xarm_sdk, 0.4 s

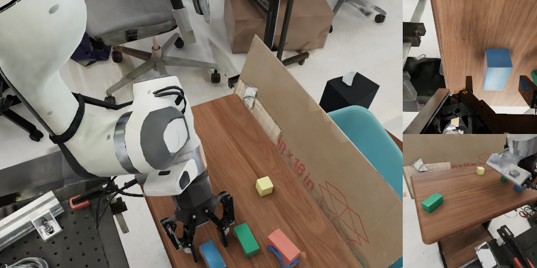R 490 -76 41, 5 -57 -82, 100 9 0, 57. Camera 373 -326 727, 24 59 -77, 93 -38 0
arm.set_servo_cartesian([489.7, -76.2, 41.5, -179.8, 35.2, 95.3])
arm.set_gripper_position(573)

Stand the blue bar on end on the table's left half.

arm.set_servo_cartesian([493.1, -82.5, 24.8, -180.2, 35.3, 94.9])
arm.set_gripper_position(526)
